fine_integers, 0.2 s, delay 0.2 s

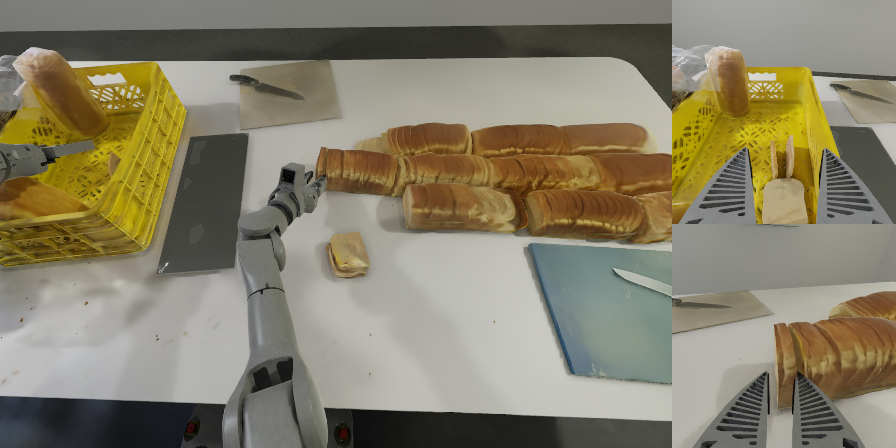R 786 -160 47, 84 -27 -47, -30 -95 1, 32. L 709 398 241, 80 10 -59, 12 -99 0, 93. Camera 226 -250 721, 51 4 -86, 3 -100 -3
78615,-16029,4699,25299,-3832,15171,3207,70887,39757,24125,-27523,-1728,-13926,9316

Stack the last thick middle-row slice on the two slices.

79848,-15753,4690,25341,-3932,15216,3156,70886,39775,24135,-27517,-1722,-13926,9473
